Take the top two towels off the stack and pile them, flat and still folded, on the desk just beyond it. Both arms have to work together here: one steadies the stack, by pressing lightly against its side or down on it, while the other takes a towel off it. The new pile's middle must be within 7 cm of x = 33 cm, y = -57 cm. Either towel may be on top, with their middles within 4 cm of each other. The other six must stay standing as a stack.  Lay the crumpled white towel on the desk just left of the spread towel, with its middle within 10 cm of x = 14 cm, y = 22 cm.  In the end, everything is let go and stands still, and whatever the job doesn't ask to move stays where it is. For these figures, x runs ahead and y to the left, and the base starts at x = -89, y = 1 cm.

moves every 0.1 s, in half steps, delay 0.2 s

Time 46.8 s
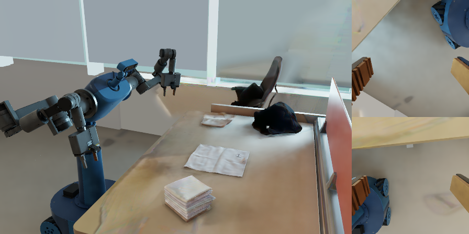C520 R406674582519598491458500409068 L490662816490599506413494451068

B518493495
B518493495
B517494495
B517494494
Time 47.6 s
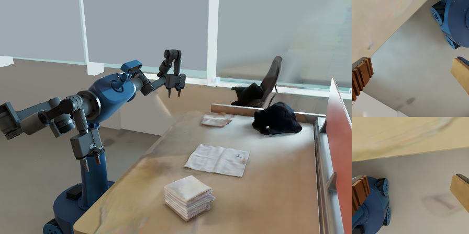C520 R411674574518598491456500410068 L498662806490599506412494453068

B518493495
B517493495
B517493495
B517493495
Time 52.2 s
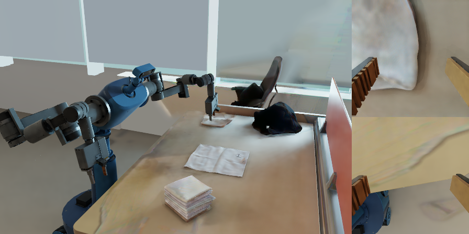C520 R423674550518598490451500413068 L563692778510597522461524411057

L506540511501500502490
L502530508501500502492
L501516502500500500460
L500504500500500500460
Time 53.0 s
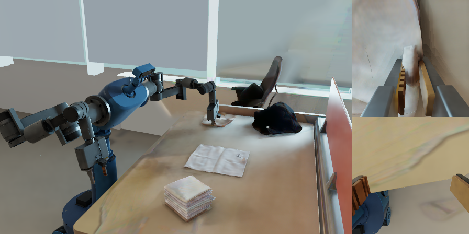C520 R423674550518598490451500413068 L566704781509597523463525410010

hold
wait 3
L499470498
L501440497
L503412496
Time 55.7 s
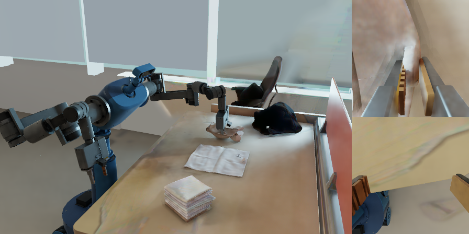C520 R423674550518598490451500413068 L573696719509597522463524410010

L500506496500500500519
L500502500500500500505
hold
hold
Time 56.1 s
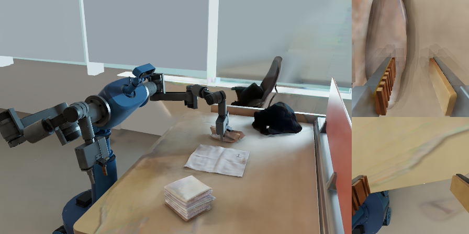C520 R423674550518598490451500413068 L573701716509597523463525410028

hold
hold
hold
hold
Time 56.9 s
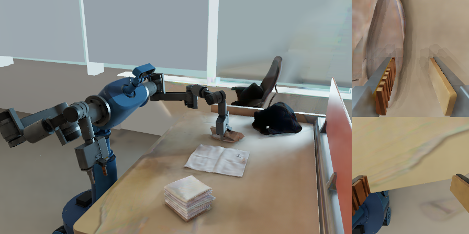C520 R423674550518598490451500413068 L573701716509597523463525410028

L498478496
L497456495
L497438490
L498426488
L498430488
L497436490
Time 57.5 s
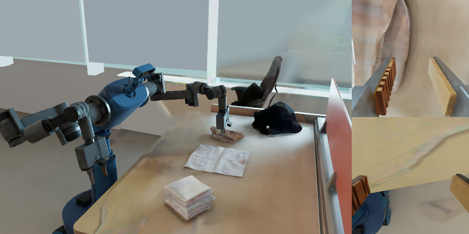C520 R423674550518598490451500413068 L573691715510597523464525410028

L495448491
L498458492
L500476496
L499494498
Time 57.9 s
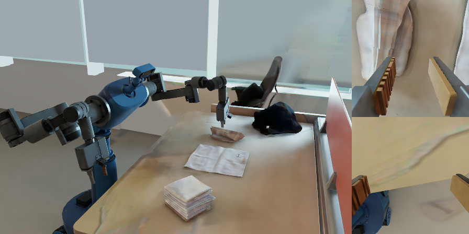C520 R423674550518598490451500413068 L572678713510597523464525410028

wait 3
B505498500
B510497500
B515497500
B518496500
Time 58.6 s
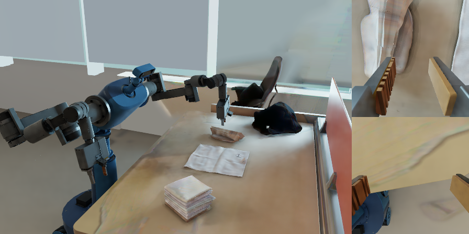C520 R423674550518598490451500413068 L572676712510597523464525410028

B518496500
B518496500
B518496500
B518496500
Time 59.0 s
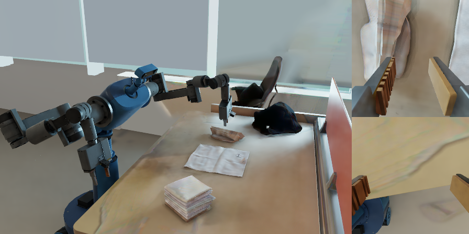C520 R426674547518598490451500413068 L576676709510597523464525410028

B518496501
B518496501
B518496500
B518496500
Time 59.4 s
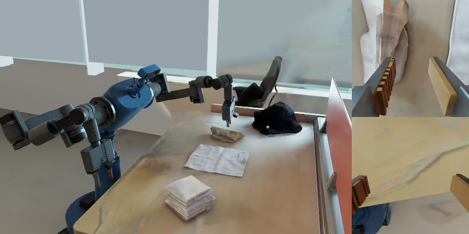C520 R430674544518598490451500413068 L580676706510597523464525410028

B518496500
B518496500
B518496500
B518496500
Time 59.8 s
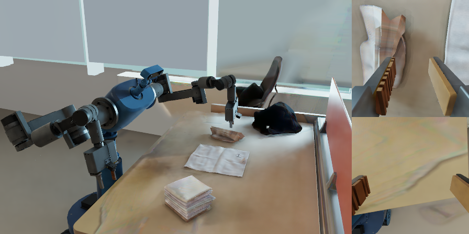C520 R434674540518598490451500413068 L584676703510597523464525410028

B518497500
B518497501
B518497501
B518496500
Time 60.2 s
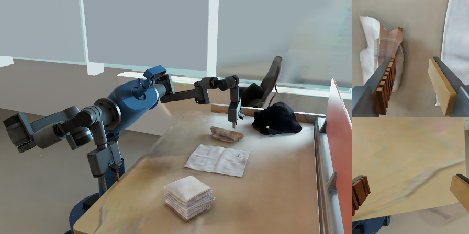C520 R438674537518598490451500413068 L587676700510597523464525410028

B518496500
B518496500
B518496501
B518496501
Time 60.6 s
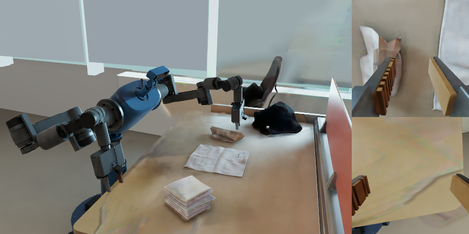C520 R442674534518598490451500413068 L591676697510597523464525410028

B518496500
B518496500
B518496501
B518496501
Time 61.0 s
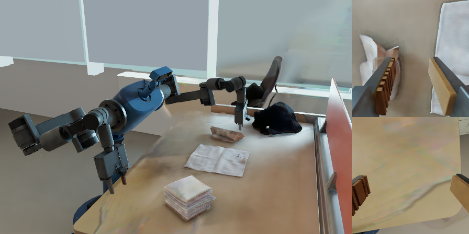C520 R446674531518598490451500413068 L595676694510597523464525410028

B518496501
B518496501
B518496501
B518496501
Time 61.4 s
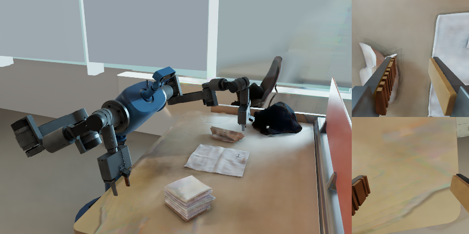C520 R450674528518598490451500413068 L599676691510597523464525410028

B518496501
B518496501
B518496501
B518496501
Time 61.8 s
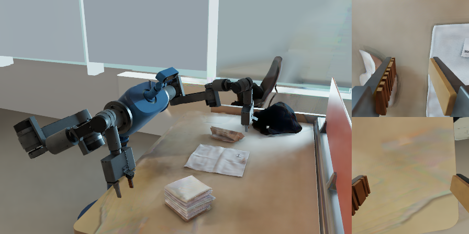C520 R454674525518598490451500413068 L603676688510597523464525410028

B518496501
B518496501
B518497501
B513497501
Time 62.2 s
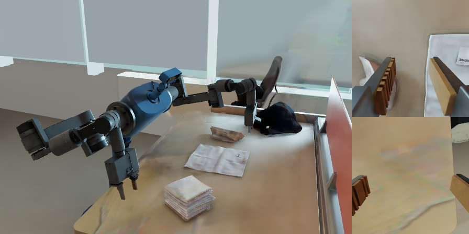C520 R457674522518598490451500413068 L607676685510597523464525410028

B508498501
hold
hold
hold
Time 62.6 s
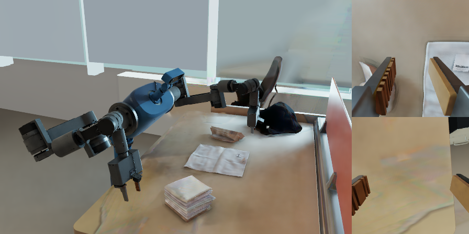C520 R460674520518598490451500413068 L610676683510597523464525410028

hold
L487506475
L474510448
L464512424497504499495
L455514406495506498495
L445516391483518493495
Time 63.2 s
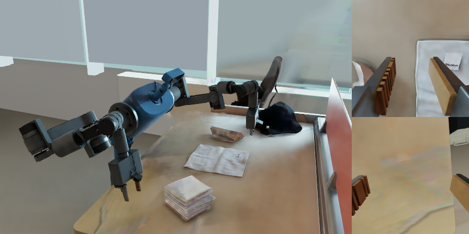C520 R461674520518598490451500413068 L606677675510597523463525410027

L438514383472530490500
L442510395467538488500
L444508403463542486500
L449506414460542485495
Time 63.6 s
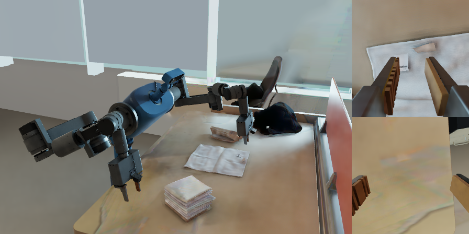C520 R461674520518598490451500413068 L594681651518598505449513415021

L451506422460542485495
L451504424460542485500
L451504429460542485500
R524496507506508490500 L450504431461542487494
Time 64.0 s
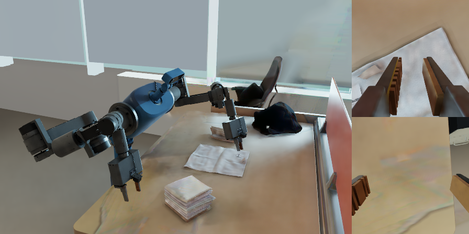C520 R461674520518598490451500413068 L582682632524592469425497434017

R547490516510516481500 L447504431461542487494
R553486519512518480500 L443508431460542485500
R554484521514520479500 L438508431460542485500
R552482520515518481500 L431512426459540488500
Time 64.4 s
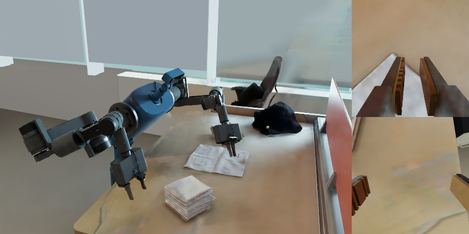C520 R467672521526596492444508417068 L570683616518575436407491465013

R552482520515518481500 L424512420459540488500
R550480521517518482500 L418516419467536488495
R547476520517518482500 L415518416473530492495
R547476520517518482500 L421516424484520495500
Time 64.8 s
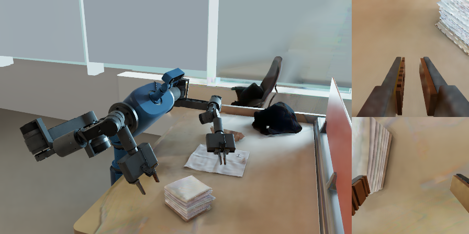C520 R479668526540592498435527429068 L555685599501550414400496497010

R545474521520518483500 L430514437492510498500
R543474520521516484500 L444512450497504499495
R540474520519516485500 L456510460500500500495
R522486511509508491500 L475504479
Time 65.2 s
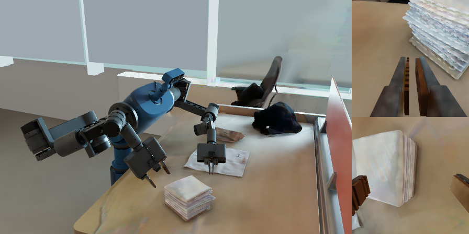C520 R489663530552585505431546444068 L540688584491541409400501510003

R505496502 L493500495
hold
hold
hold
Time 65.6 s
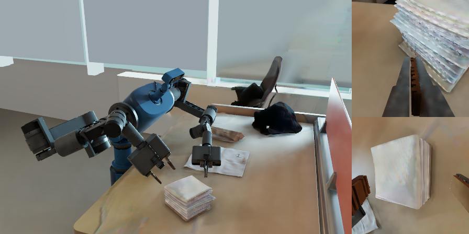C520 R493660532557582507431553450068 L535689580491540409401501510000

hold
R502510504500500500492 L496508484
R505518504500500500492 L494516467
R506526508501502502490 L490518460
R507530510501502502492 L487518459
R509532509500500500490 L484516461
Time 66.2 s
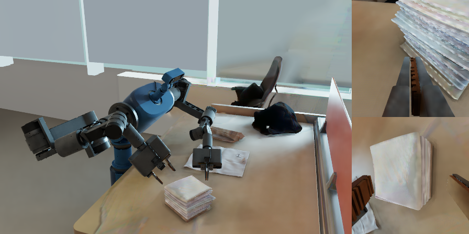C520 R494662533557582507431553451059 L535691576492541409400501509000

R509534509502500499491 L480514463
R508534511500500500489 L480508470
R507534510500500500491 L480504479
R506530508500500500489 L486502487
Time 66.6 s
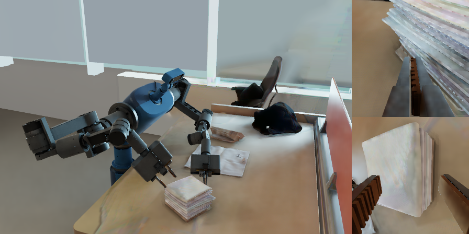C520 R496669536557582508431553451045 L532694568492541409400501509000

R506526508500502500491 L489500492
R506518506500500500490 L490500494
R505514504500500500491 L493500495
R501508502 L496500497
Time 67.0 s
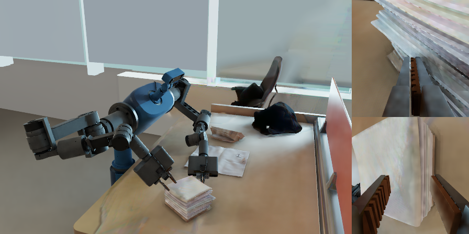C520 R497675537557582507431553451030 L530695565492541409400501510000

hold
hold
hold
hold
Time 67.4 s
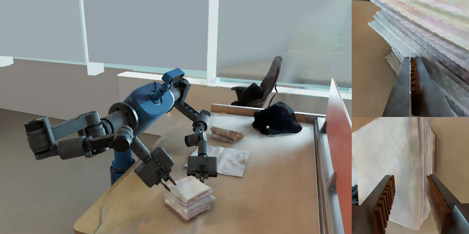C520 R498676538557582507431553451025 L529695564491541409400501510000

L496500497
L493500495
L495500496
hold
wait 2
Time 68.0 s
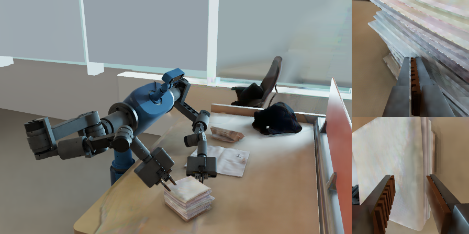C520 R498676538557582507431553451025 L528695564492541409400501510000

R507516496
R512530493
R512528498
R512522501
R507512501501500502494
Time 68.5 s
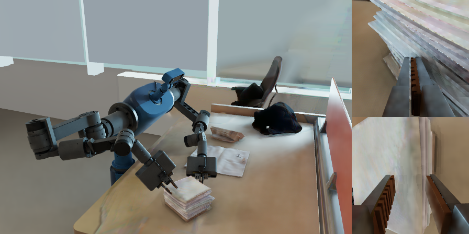C520 R499680537557582507431553451025 L528695564492541409400501510000

R505502502501500502494
R504496503500500500492
R504496503500500500493
R504502503
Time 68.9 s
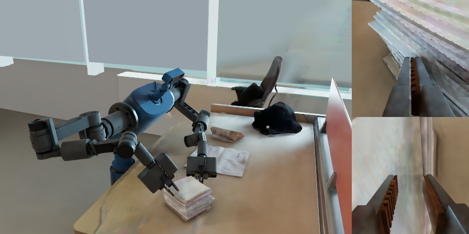C520 R501682537557582508430553452018 L528695564492541409400501510000

R505508504
R505510504
R504510503
R503506501500500500486
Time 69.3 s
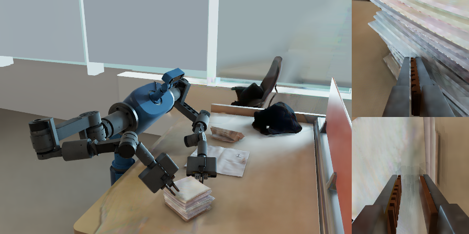C520 R502683538557582507430553452014 L528695564492541409400501510000

R501500502500500500486
R500500500500500500492
R500500500500500500492
R500500500500500500492
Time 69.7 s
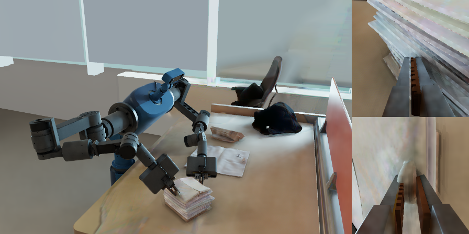C520 R502684538557582507430553452009 L528695564492541409400501510000

R501482502
R504464503 L498500501
R510448506 L497500499
R514438509
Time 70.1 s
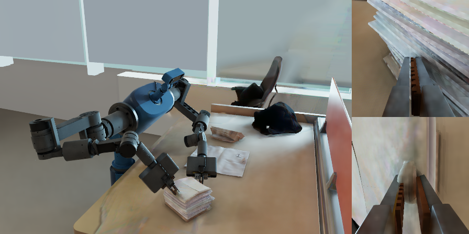C520 R502682538556582507430552451008 L528695564492541409400501510000

R522436516
R529438521
R534442525 L497500499
R537446528
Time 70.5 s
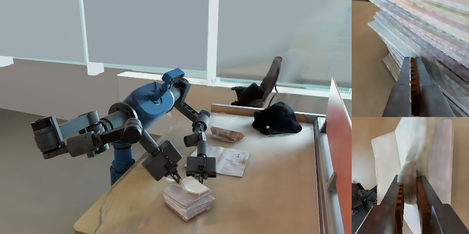C520 R506669540557582507430552452008 L528695564491541409400501510000

R536454529
R534460525 L499500498
R516478514
R503496505
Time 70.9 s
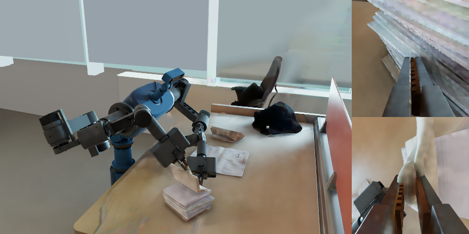C520 R513658546557582507430552452008 L528695563491541409400501510000

hold
hold
R504472498
R506444499502500499492
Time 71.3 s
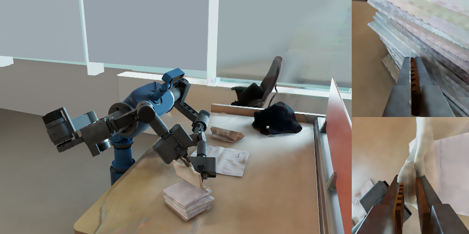C520 R515656547557582507430552451008 L527694563491541409400501510000

R521426500503498496492
R537418501502496495492
R564442502503496494492
R587466501504496495492
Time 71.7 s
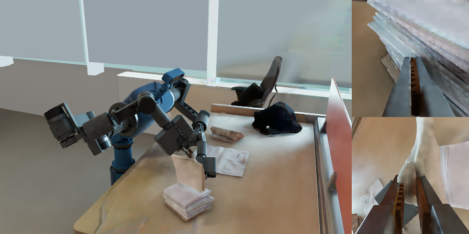C520 R519642546558581509432555452008 L527695563491541409400501510000

R595488504504494495492
R597500503506494494492
R595506504506494494492
R597508503505496493492
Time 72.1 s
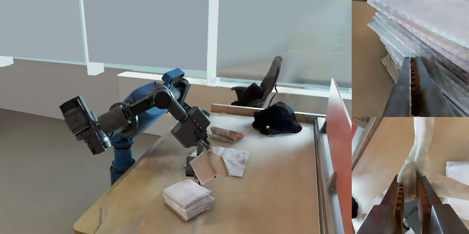C520 R536637546562578513436559451008 L527694563491541409401501510000

R595514504504496495492
R594520502504494495492
R592528503504496495492
R590536500503498496492
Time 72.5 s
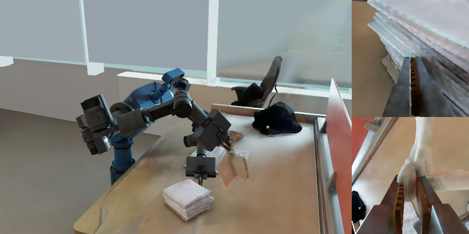C520 R557638546565574518441564451008 L527694563491541409400501510000

R587544497
R584552496504498498492
R563566491
R546580489
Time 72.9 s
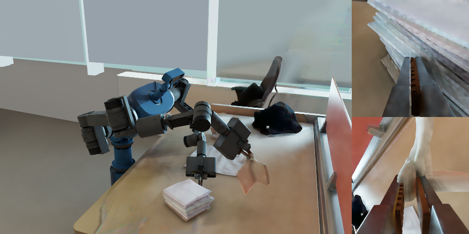C520 R577646544566572520443566451008 L527694563491541409400501510000

R501582481
R464578478
R443564456497500504492
R434554444
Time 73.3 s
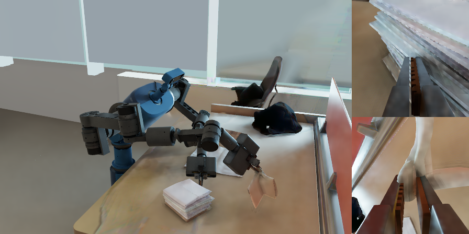C520 R582662542566571523445567451008 L528694564492541409400501510000

R436550439496502505492
R438556438493502508492
R444564446491500509492
R450570452491500509492
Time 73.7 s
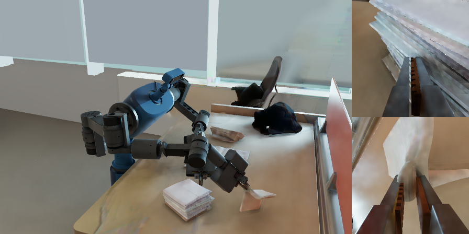C520 R569674531564574520442564450008 L528694564492541409400501510000

R454574459492500511492
R457578462492502511492
R469574471494502505492
R472582481497500506492 L500504500
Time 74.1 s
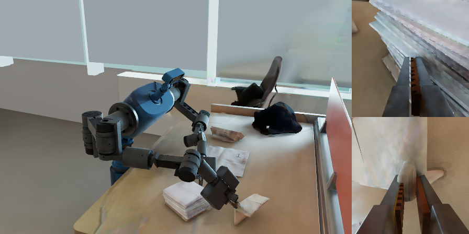C520 R559688521559579515438557446008 L528694564492540409400501510000

R478590489498498505492 L498508501
R483604498 L498510501
R490594507500498504516 L498510501
R497556511502498504516 L499510503
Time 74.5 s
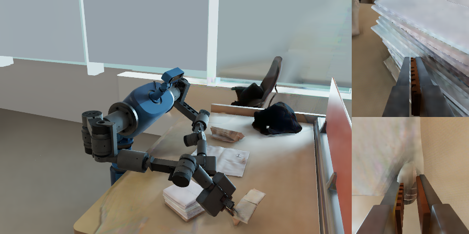C520 R555692514559580512437555445008 L528693563492540409400502510000

R502502504500500500505
hold
hold
hold
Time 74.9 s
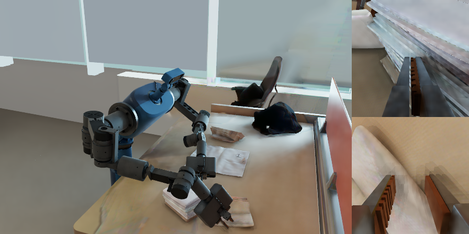C520 R553704517556582513436553445024 L527694563491541409401501510000

hold
hold
hold
hold
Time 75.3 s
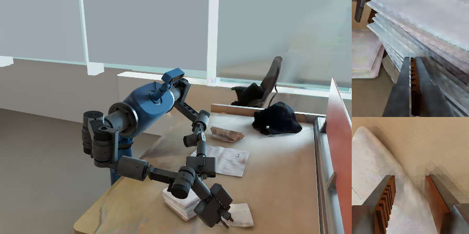C520 R553704517556582513436553445024 L527694563491540409401501510000

hold
hold
hold
hold
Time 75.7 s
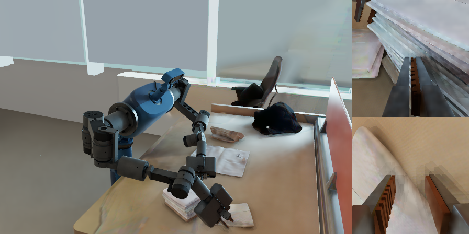C520 R553704517556582513436553445024 L527694563491540409401501510000

R489474497
R478448493
R454432495
R434424499
R412442504500504500500
R399460515
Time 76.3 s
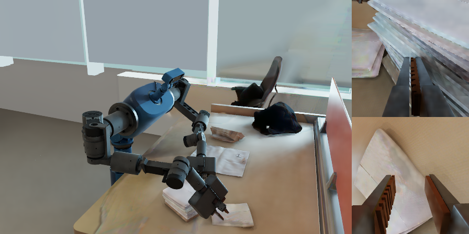C520 R546692517556582513436553445024 L527694563491541409401501510000

R395472519500506500500
R393476525500508500500
R391474526498508501500
R394472527500508500500
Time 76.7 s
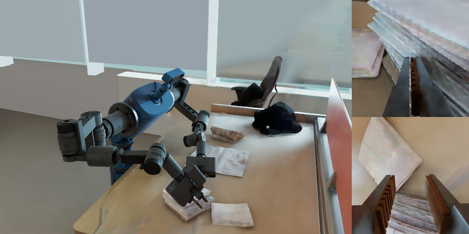C520 R525684521556582512434553447024 L527694563491541409401501510000

R397472528500506500500
R399472531500506500500
R417484540
R435494544499504498500
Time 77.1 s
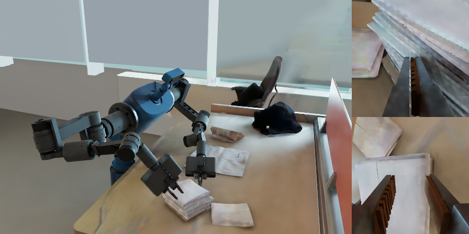C520 R502678528556582508431552450024 L527694563491541409401501510000

R481512533
R523526517
R519518510
R506506506
